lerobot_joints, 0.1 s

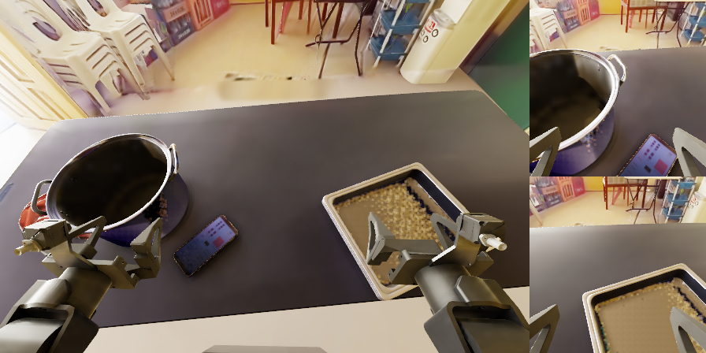R joints 1 6 -3 -113 -6 -1 42, 447 -248 235, 94 -3 -34, -3 -100 1, 99. L joints -2 -5 1 113 6 0 -42, 444 214 232, 94 -4 -34, -4 -100 1, 99. Camera 322 -28 564, 55 3 -84, 0 -100 -3
{"right_j1.pos": 0.9, "right_j2.pos": 6.2, "right_j3.pos": -2.8, "right_j4.pos": -112.7, "right_j5.pos": -5.9, "right_j6.pos": -0.8, "right_j7.pos": 41.6, "right_grip.pos": 99, "left_j1.pos": -1.7, "left_j2.pos": -5.1, "left_j3.pos": 0.7, "left_j4.pos": 113.5, "left_j5.pos": 6.0, "left_j6.pos": -0.3, "left_j7.pos": -41.6, "left_grip.pos": 99}

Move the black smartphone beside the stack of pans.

{"right_j1.pos": 0.9, "right_j2.pos": 6.2, "right_j3.pos": -2.8, "right_j4.pos": -112.7, "right_j5.pos": -5.9, "right_j6.pos": -0.8, "right_j7.pos": 41.6, "right_grip.pos": 99, "left_j1.pos": -1.0, "left_j2.pos": -6.0, "left_j3.pos": 0.3, "left_j4.pos": 112.8, "left_j5.pos": 6.8, "left_j6.pos": -2.5, "left_j7.pos": -44.2, "left_grip.pos": 99}
